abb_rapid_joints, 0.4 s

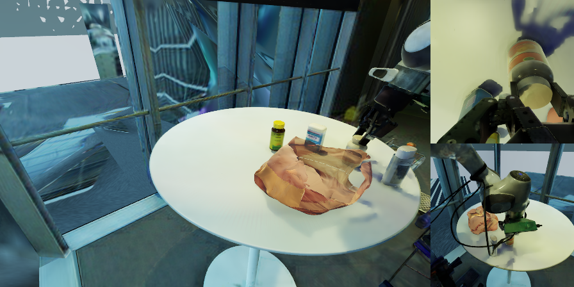R joints -54 11 36 -135 17 150 -81, 534 -123 93, 22 24 -95, -75 66 -1, 40. Camera 281 567 404, 75 -45 -48, -53 -85 -2
MoveAbsJ [-54.0,11.3,36.4,-134.8,17.2,150.1,-81.3], vmax, fine, tool0;
g_MoveTo 40.5;

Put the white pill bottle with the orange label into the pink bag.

MoveAbsJ [-53.4,7.5,36.5,-134.5,16.6,146.2,-78.3], vmax, fine, tool0;
g_MoveTo 0.5;
